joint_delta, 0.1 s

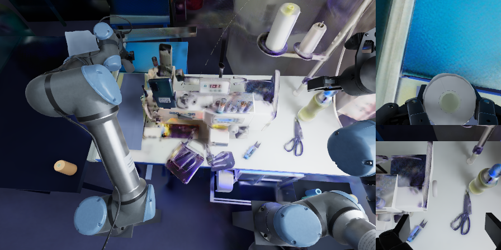R joints -72 -54 -113 -78 81 15, 368 -395 448, 46 -2 -89, -1 -100 2, 88. L joints -74 -133 -78 -39 88 6, 816 411 101, 34 5 -94, 15 -99 0, 51. Camera 14 -31 929, 43 7 -90, 4 -100 -6

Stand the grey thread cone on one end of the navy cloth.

R500500500500500500501 L502552366583499502486
